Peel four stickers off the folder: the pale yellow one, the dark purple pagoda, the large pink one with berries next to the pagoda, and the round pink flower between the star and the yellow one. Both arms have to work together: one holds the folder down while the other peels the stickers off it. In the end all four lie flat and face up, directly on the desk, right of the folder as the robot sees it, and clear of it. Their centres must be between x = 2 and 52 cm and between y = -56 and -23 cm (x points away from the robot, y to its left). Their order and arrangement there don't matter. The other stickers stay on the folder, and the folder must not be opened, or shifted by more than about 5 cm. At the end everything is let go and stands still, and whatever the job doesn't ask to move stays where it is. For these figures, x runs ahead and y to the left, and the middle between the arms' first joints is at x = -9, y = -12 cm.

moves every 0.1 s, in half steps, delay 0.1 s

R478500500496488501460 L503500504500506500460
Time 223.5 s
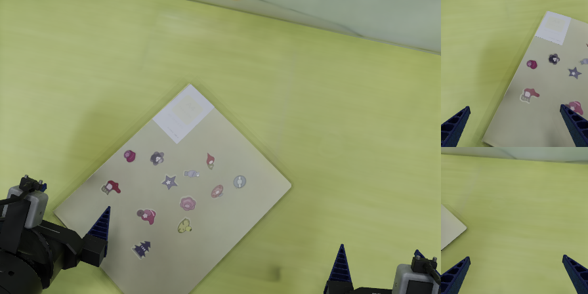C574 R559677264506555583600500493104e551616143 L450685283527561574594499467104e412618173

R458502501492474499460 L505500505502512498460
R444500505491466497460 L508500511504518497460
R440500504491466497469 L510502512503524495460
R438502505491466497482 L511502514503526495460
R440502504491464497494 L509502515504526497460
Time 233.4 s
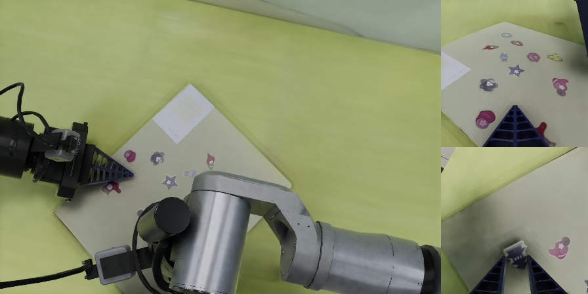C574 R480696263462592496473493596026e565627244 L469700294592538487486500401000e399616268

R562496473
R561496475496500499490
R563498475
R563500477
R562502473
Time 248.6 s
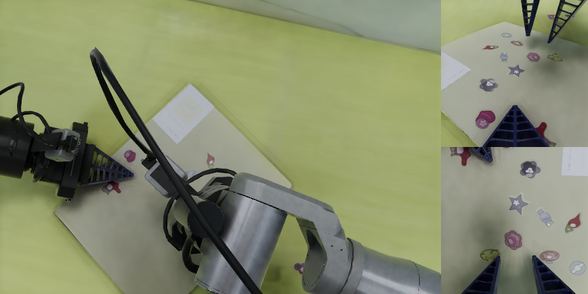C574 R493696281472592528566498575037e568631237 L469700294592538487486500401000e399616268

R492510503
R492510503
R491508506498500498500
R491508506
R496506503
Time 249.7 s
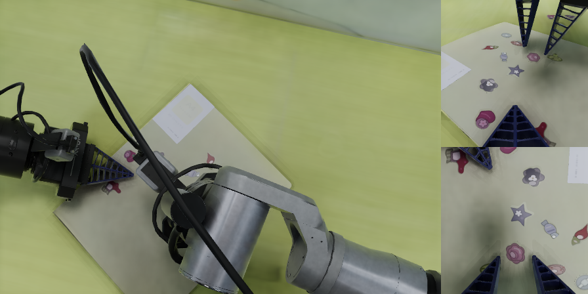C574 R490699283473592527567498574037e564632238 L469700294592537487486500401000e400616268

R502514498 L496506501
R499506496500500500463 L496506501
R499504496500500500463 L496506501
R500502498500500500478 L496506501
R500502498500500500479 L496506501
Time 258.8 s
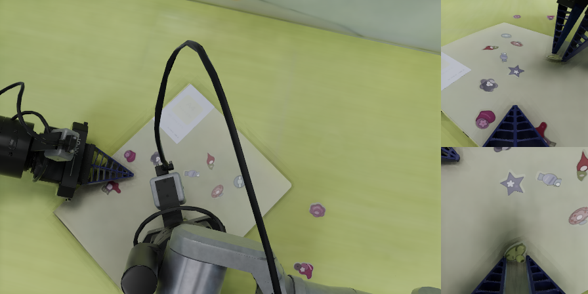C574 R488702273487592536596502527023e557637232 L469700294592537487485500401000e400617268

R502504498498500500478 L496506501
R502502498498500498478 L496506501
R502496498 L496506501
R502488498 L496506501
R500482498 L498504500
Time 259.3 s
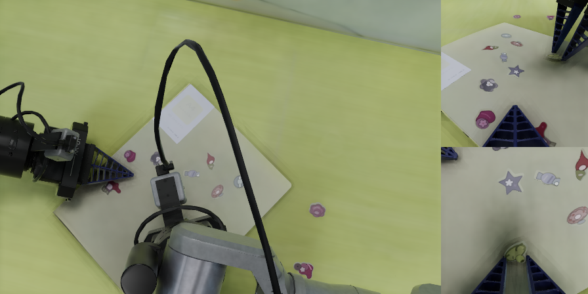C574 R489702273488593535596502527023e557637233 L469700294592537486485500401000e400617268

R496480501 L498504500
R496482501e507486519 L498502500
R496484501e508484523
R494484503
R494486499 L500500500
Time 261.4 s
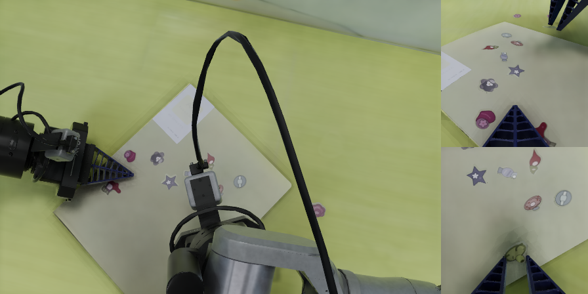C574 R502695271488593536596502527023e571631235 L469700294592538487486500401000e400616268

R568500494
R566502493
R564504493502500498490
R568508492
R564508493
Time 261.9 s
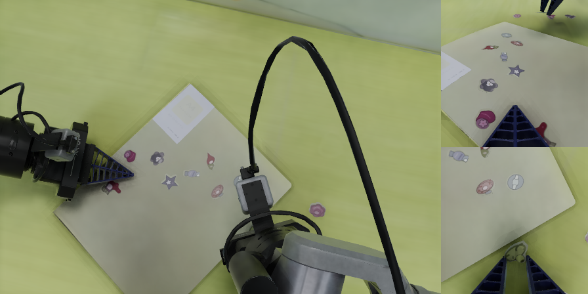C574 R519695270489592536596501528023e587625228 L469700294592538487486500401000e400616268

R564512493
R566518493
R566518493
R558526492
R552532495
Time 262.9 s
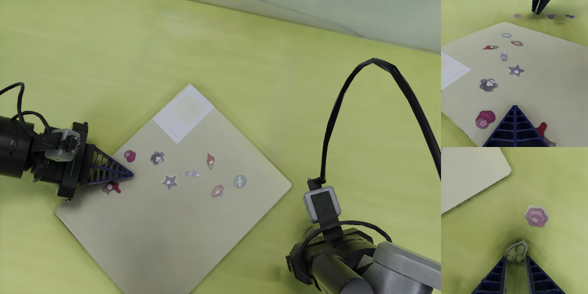C574 R541704269489592536596501528024e601616215 L469700294592538487486500401000e400616268

R502500498500500498512
R504496497
R494470499
R486444500
R489460506
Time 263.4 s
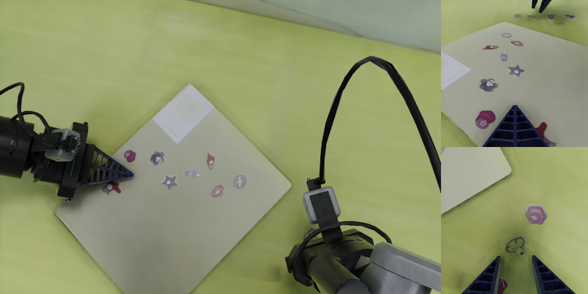C574 R540700268490593536596500527037e601615216 L469700294592538487486500401000e400616268

R497488505
hold
hold
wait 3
R508470499500500500518 L492476501500500500514
R514440498500500500518 L484450501500500500510
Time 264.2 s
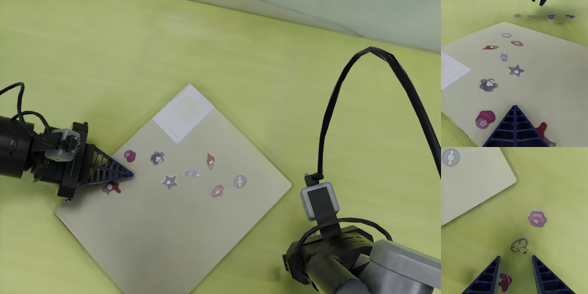C574 R540696268490593536596500527041e601613217 L468700294591538487486500401002e398615267

R518414499502500502510 L470424505499500496537
R526406496 L463410506499502496530
R516442501 L476442504500502498517
R503482504 L502478500
L510492496
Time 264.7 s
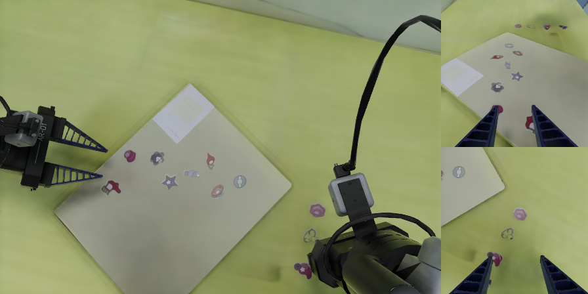C574 R545679268490592537596500527055e607602217 L460686295591539487486500401039e389603267

L506494499
L504494499
L504494499
L504494499
L504496499
hold
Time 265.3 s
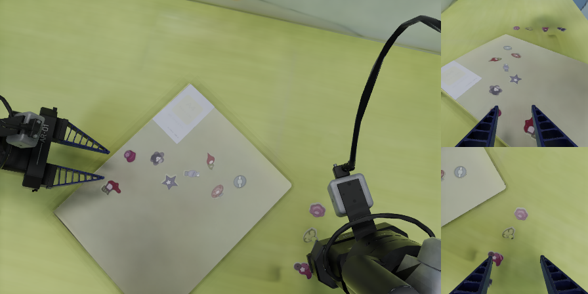C574 R545679268489592537596500527055e607602217 L461686295591538486485500401039e389603267

hold
hold
hold
hold
hold
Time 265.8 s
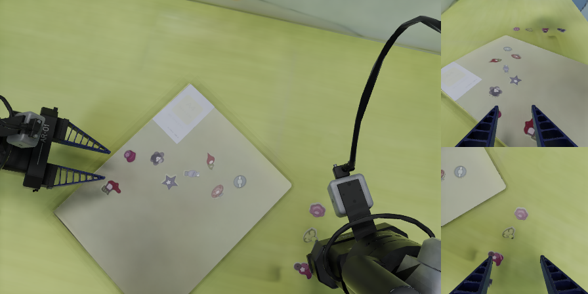C574 R545679267489592537596500527055e607602217 L461686295591538487486500401039e389603267

hold
hold
hold
hold
hold
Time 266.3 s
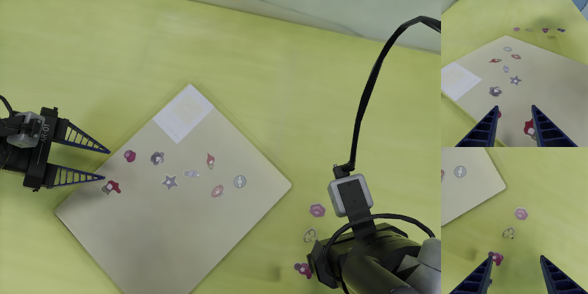C574 R545679267489592537596500527055e607602217 L461686295592538487486500401039e389603267

hold
hold
hold
hold
hold
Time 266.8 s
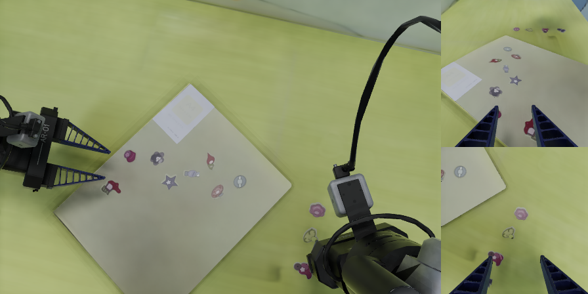C574 R545679267489592537596500527055e607602217 L461686295592538487486500401039e389603267

done
